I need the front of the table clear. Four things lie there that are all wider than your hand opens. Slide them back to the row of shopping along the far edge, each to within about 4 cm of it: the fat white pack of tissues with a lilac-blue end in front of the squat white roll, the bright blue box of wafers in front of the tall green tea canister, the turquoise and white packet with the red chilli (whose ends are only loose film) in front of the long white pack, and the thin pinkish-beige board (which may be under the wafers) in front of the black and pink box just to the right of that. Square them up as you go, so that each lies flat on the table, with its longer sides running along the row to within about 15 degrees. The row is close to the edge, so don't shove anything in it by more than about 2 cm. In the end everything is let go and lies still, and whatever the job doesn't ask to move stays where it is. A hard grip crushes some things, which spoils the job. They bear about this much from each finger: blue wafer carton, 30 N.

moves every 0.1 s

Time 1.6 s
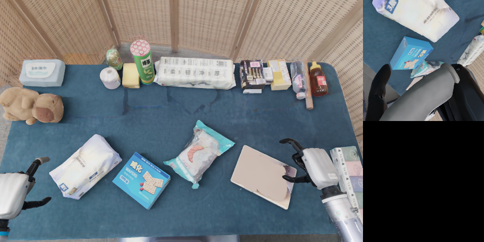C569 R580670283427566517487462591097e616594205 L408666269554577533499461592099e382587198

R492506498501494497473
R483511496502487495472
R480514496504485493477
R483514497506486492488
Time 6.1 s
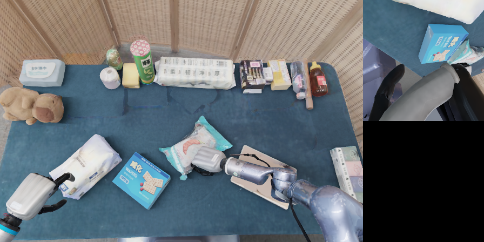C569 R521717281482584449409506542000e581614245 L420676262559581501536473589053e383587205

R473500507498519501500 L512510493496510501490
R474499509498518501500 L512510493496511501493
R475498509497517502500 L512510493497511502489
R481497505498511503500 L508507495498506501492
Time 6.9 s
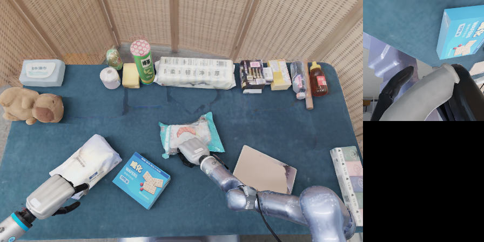C569 R505718293458582461439506579000e573619246 L429683257554582480558482579022e385589213

R482499522501517500500 L515513491496510502489
R485499525501518499500 L517514490496510502485
R486499526501517499500 L518516488495510502489
R488497528502518500500 L520517488494509502500
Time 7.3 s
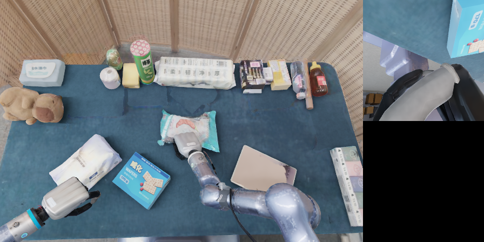C569 R499718302450582473462507592000e559620249 L436688253548582468569488571000e387591218

R490497530502518500500 L521518487494508503500
R499497533502514500500 L523518486494506502500
R509496536502510500500 L523518486494505502500
R519498536501505500500 L520517488494503502500
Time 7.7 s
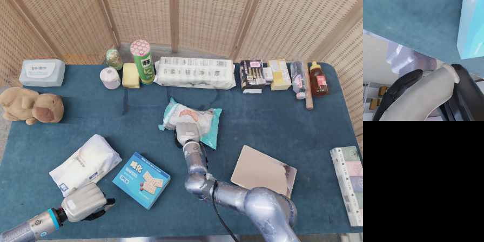C569 R499718314446582483478506597000e550622249 L445696248542580457575496566000e389594222

R520499533 L518515490494502501500
R520500525 L514511492496502501500
R521500519500496500500 L514511492496502501500
R519501514500492500500 L515512492496502501500
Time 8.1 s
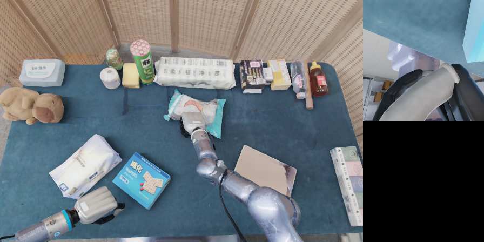C569 R506717323447582481473505596000e552623249 L451701244539578451577502564000e390596225

R521500513500493500500 L514511492497502501500
R513500507499496500500 L509506496
R510500506499497500500 L507505497498500500500
R508500506500495500500 L508505497
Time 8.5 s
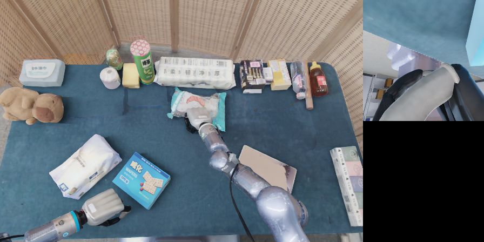C569 R511717327450583476465506593000e556624248 L454704242538576448577504563000e391599226

R510501506500496500500 L508505496
R509501505499497501500 L507504497
R507501504499497501500 L505504497
R507500504499498502500 L506504497499499500500
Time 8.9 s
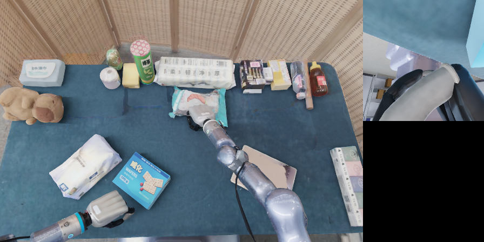C569 R514717329453584472458506590000e558628245 L457705241538576448578504563000e391601226

R507500504499498502500 L506504497
R506499504499500503500 L505503497
R503499503499502503500 L502502498
R502500501
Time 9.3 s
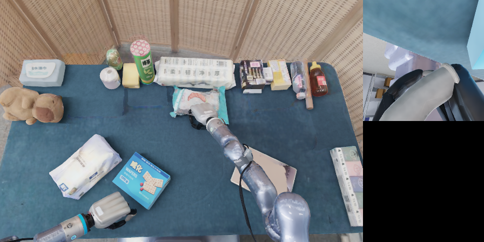C569 R515717330452583471456506590000e558632243 L458706240538576448577505563000e391602226

hold
hold
hold
hold
R501491494499500500514 L501506501
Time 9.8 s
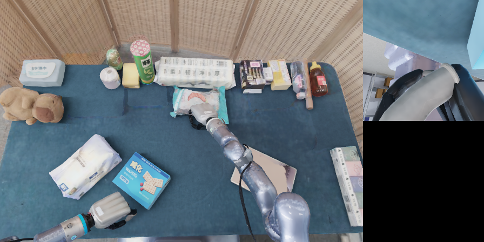C569 R515716330450582472458505590001e558630244 L458707240539576448577505563000e391603226

R501482488498500500509 L501513502
R509486478498504496511e512438525 L501517502
R511493469496512497509 L501518501
R519498468496516496514 L503517502
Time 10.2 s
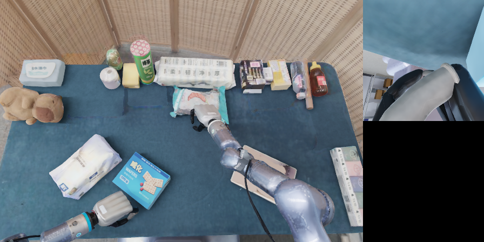C569 R517709324444580477472507596012e562611252 L458714241539576448577505564000e393609226

R518497472497515496512 L504516504
R512496475497516498515 L506510507
R513495478497516499512 L508504510
R513496478497516499515 L511500510499498500500
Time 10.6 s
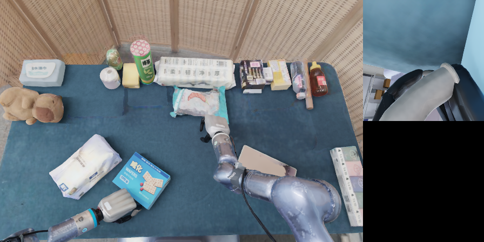C569 R524707315441580488497512599028e558602254 L461718244539576448577505564000e395613227

R514495480498517499512 L513500509499495500500
R513496480498517499515 L516499509500492500500
R514496481498517498512 L516499509500491499500
R513497481498517498515e485495501 L518499510499490499500
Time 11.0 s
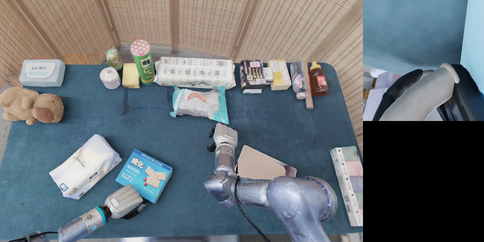C569 R531706307441581501523516596044e555600254 L467718248543577452570505571000e395616225

R512497481498517498512 L518500512499489500500
R514499480499517497515 L520499513498488499500
R514498482500517497512 L520499514498487498500
R514499481499517497515 L521499517499486498500
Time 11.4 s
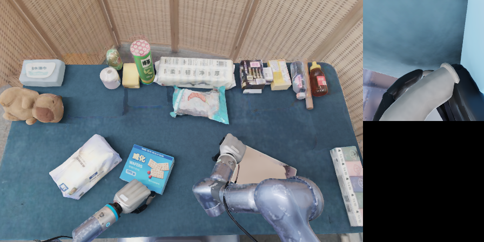C569 R538706298446583514548516586060e550600254 L474718254550577460558505581000e396622221

R514498482500518497512 L521499519499485499500
R514499483502518497515 L521498521499485498500
R514499483502517497512 L520498522499485498500
R515499483502517496515 L518498524499485499500
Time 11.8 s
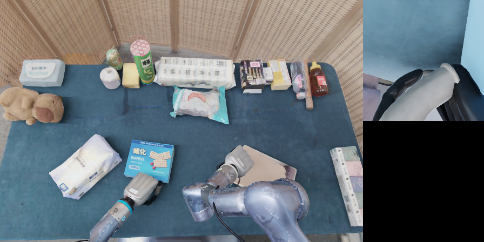C569 R544706290456585528570513571076e546604253 L482718262557576470540505591000e402631221

R516499484503518496512 L518498524499485499500
R515500483504518497515e496515497 L516499525500486499500
R515500483504517497511e498516497 L514499526500486499500
R517501481504518497508 L507499529500489500500
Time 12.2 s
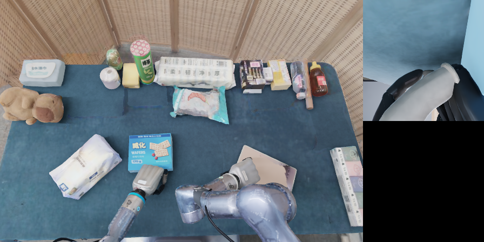C569 R551706283468585543586506551089e543609252 L488718272563576481522506597000e410637225

R517501483505518497506 L503499530500492500500
R516501483505517497505 L496499533501496500500
R516502483505517498500 L494499533
R516502482506518498500 L492499535
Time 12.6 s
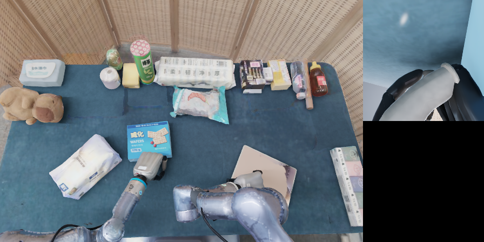C569 R557706276484581556596500528091e542615250 L487718285564575485517505598000e414636230

R517502482506518498500 L492499535
R516503482506517498500 L493499534500501500500
R516503483506517499500 L494499534500503500500
R516503482506517500500 L494498534501504500500
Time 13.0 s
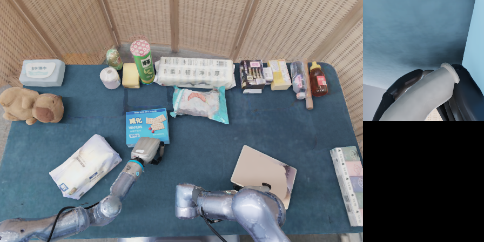C569 R564707269501575566600497502091e543619249 L484718298564575483519506598000e415632235

R516503482507518499500 L494498534501504501500
R515504481506518499500 L495498534501504501500
R515505482506517500500 L497498535501503500500
R510502490503510500500 L499499520
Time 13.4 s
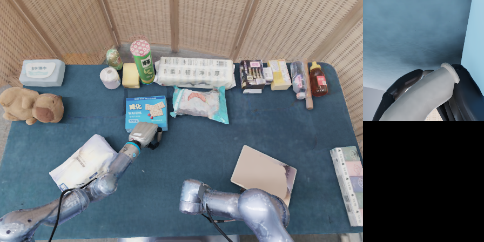C569 R570709262516569570598497480091e546622248 L482718311563575482522505597000e419630239

R508503490502509501500 L500499516500503501500
R510504490504511501500 L501500518499503500500
R510505488503511501500 L498498521501502500500
R505503493502506500500 L501499511
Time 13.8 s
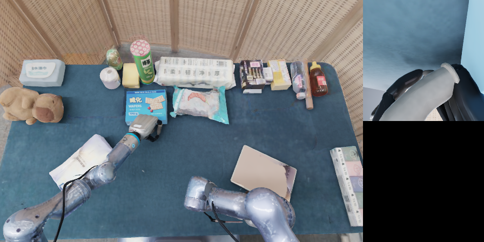C569 R574710258526566570594499466091e550623248 L481717319562576480525505597000e423632239

R504504495501504500500 L501500509500502500500
R504507495501504501500 L500500510
R505507495502504501500 L499500510
R504506495501503500500 L500500508500501500500
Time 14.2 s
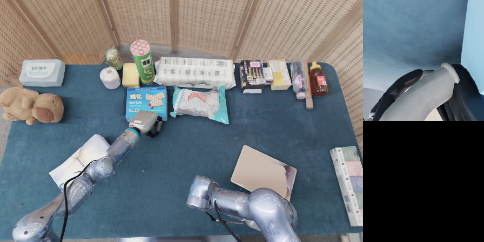C569 R575712256529565570592500461091e551625248 L481718322562576479527505596000e426636238

R503506496501503500500 L500499507
R503505496501503500500 L500499507
R503505496501503500500 L499499507500501500500
R503505496 L501499507
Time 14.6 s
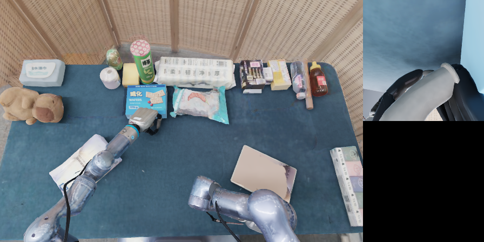C569 R576714255532564570591501458091e552626247 L480718325561576478529505596000e431639236

R502503498 L502499504
L503499501
L502499500
hold
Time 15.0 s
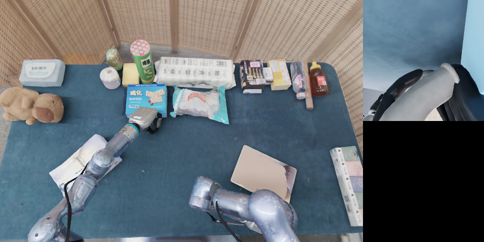C569 R577715254532564570591501458091e552627247 L481718326562576478528505596000e432639237

hold
hold
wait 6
R500501500
R500502500
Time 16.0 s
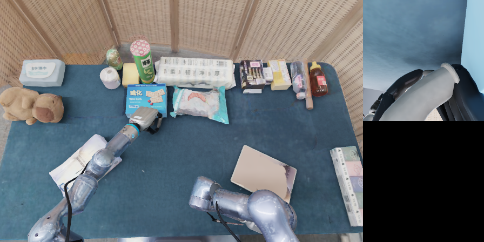C569 R577715254532564570591501458091e552627247 L481717326561576478529505596000e432639237

R500503500
R500503500
R500502500
R500502500
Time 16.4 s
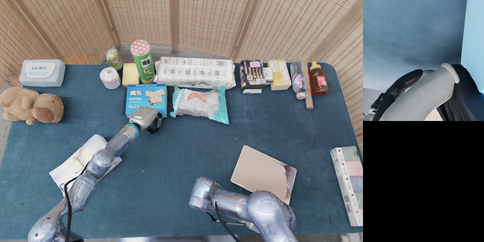C569 R577716254532564570591501458091e551627246 L481717326561576478528505596000e432639237

R500502500
R500502500
R500502500
R500503500
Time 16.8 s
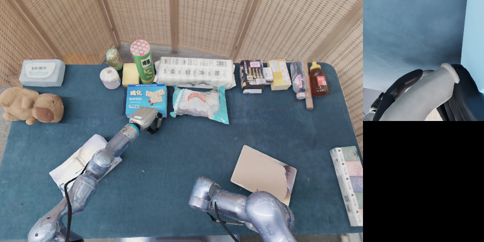C569 R577717254532564570591501458091e551628246 L481717326561576478529505596000e432639237

R500503500
R500500500
hold
hold
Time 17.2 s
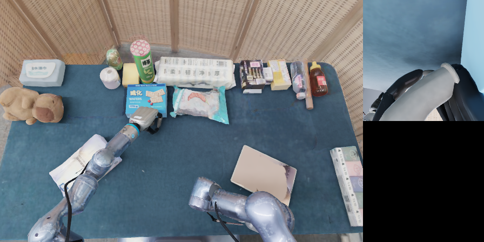C569 R577717254532564570591501458092e551628246 L481717326561576478529505596000e431639237

hold
hold
R501500502 L499490497500501500514
R502499504 L499481493500502500512
R503498506 L488478489502509507523
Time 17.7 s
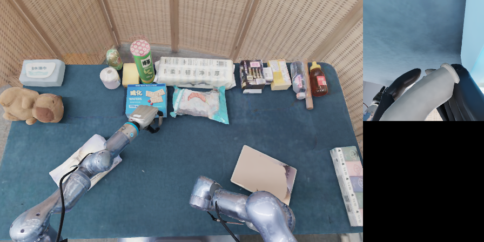C569 R577717255532564570591501458092e551628246 L482711324562575476531505595010e424632240

R503498507 L484476486503512509519
R503498506 L479475488503512507528
R503499506 L474478488502512506522
R503499506 L477485491501509505511
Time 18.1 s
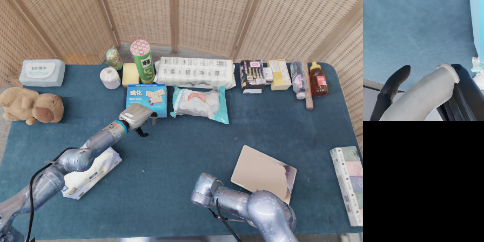C569 R578716257532565569591501458092e552627246 L473702320549582470546505589037e412622239

R504499506501499500500 L476486493502509504522
R505499506501497500500 L472487490502511505522
R505499504500497500500 L473489491500508502512
R505499503499497500500 L474490491501508503523
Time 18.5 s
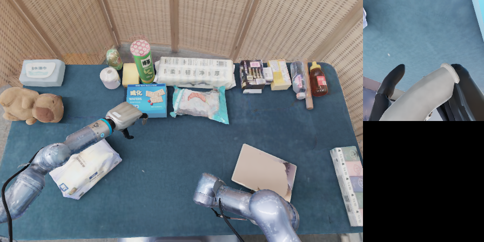C569 R580716259529564571592502460092e553627247 L462697317537586466559506581060e406623234

R506499505500497499500 L470491491502507504522
R506499505500497499500 L469491492502507504512
R505500504500496500500 L469492492502506504521
R506500505500496500500 L467493491502504504520
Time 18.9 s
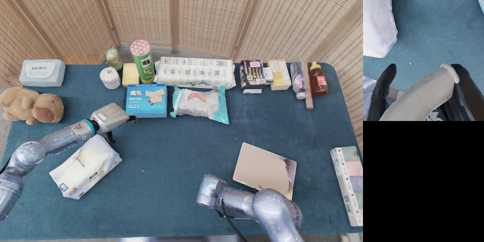C569 R582716261526564572594501465092e554626247 L449693313527590467566508575086e401622230

R505500505500497500500 L467495492503503504510
R506499506500496500500e500494503 L469495492503502504505
R507499506500496500500e501494503 L467495491502500504505
R506499507500496499500 L467496492503500504500
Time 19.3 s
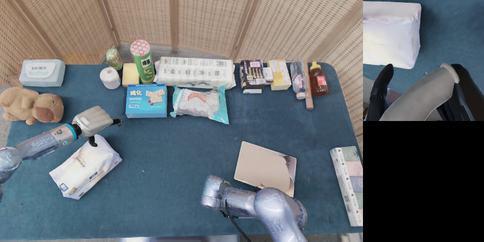C569 R584716262523564573595502469092e555624248 L437692311521593470567509574091e396620225

R505499507500495499500 L467497493503499505500
R506499507500495500500 L467498492502497505500
R506499507500496500500 L467498493503497505500
R506500507500496500500 L466500493503497506500
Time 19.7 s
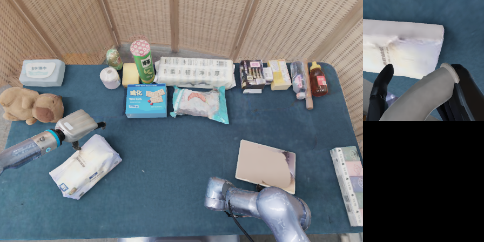C569 R587716266518564575597501476092e557623248 L423691307514596474564511576091e392618218

R506500507500495500500 L467500493502497505500
R506499507500495500500 L470500494502497505500
R504500504 L480500496501498503500
R504500503500498500500 L485503497501499502500
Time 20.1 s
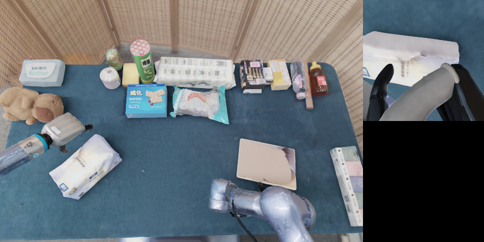C569 R588716268514564576598502481092e559622249 L412691306508597477561513578091e390617214

R503500504500498499500 L486506497501499502500
R503499504500498499500 L487507496
R502499504 L491506497500499500500
R502499504500498500500 L493504497500498500500
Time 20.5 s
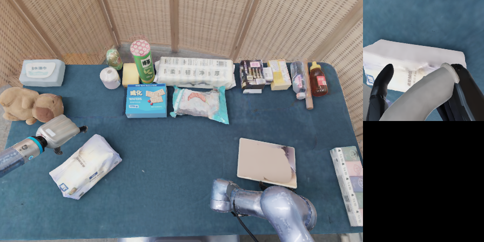C569 R589716269512564576599501483092e559622249 L407693305507597478560514579091e390618212

R502499503 L495504497
R502499502 L494504498
R502500502500498500500 L494504498500499500500
R502499503 L495503498
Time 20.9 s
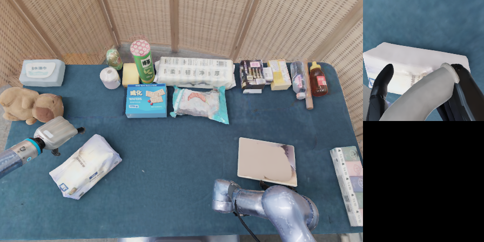C569 R590716270510564576599502485092e560622249 L405694304506597478559514579091e390619212

R502499502 L496503498501499501500
L498502499
L500502499
L500502499
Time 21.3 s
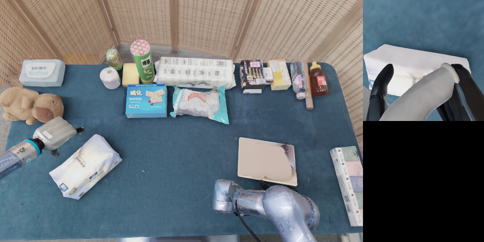C569 R590716270510564576599502486092e560621249 L404695304505598479559514580091e390620211

hold
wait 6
R499495494501497500500 L500510500
R497490488502494500500 L501519499
R495492487501488499500 L504527499499501499500
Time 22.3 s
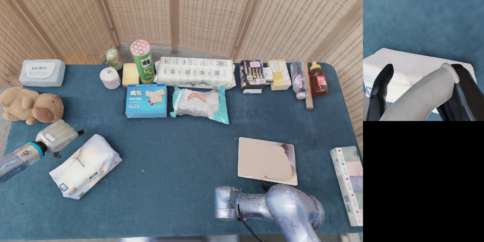C569 R590713269506561579600501492092e561620249 L403701303504598479559515580091e392623211

R494494491501484499500 L504529500
R494496496502483499500 L506528498
R493498501503484499500 L507525497
R493501503502484499500 L511515495500501499500
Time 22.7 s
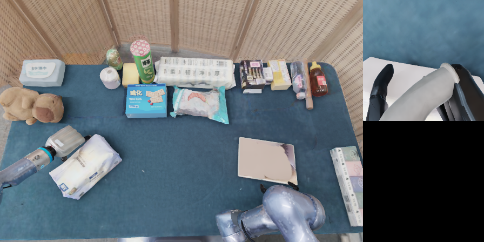C569 R588711269490557582599500512092e561620249 L404711302504598478559515579091e396629213

R494502504503483499500 L515506492
R496503504503483499500 L519502494500507499500
R498504502502484499500 L522502495500513500500
R498503504503484499500e506513493 L530499495500515499500
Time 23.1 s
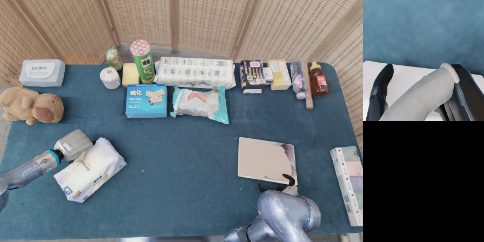C569 R585712274468551580592497539092e561624248 L413713299502598478568515572091e397631213

R498504503503484498500e507515492 L533499494500517499500
R499504502503487498500 L531500492499517499500
R499503503503489499500 L527500491499515499500
R500502504503490499500 L522499492500513499500
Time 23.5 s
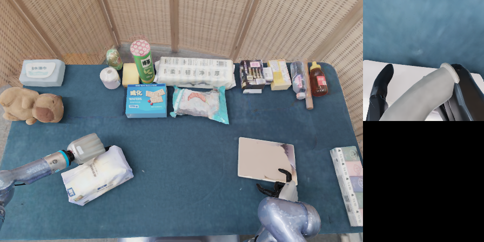C569 R584713276453547575583494556092e563629245 L423713296498598478583514555091e399631217

R501502501501495499500 L513500495500507500500
R500502502501496499500 L511500495499505500500
R498502504501496500500e507503496 L511500494500506500500
R499503503501496500500e509503496 L510500494500507500500
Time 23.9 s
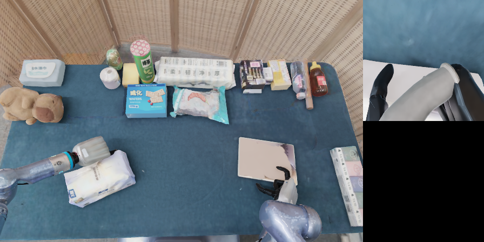C569 R583714277448547572578492561092e564630244 L428713294496598478587514547091e399630218

R500501503 L509500495500505500500
R499501502500498500500 L508500496499504500500
R498502502500497500500 L507500496499505500500
R498502502501497500500 L507500496500505500500
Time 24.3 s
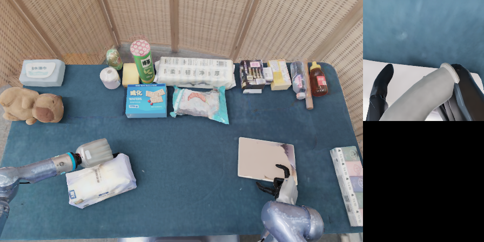C569 R583714278446546571576491564092e565631243 L430713293495597478590514542091e400630219

R499503502501498500500 L507500496500504500500
R499502501e507502497 L505500497
Re507500498 L503500498
L502500499
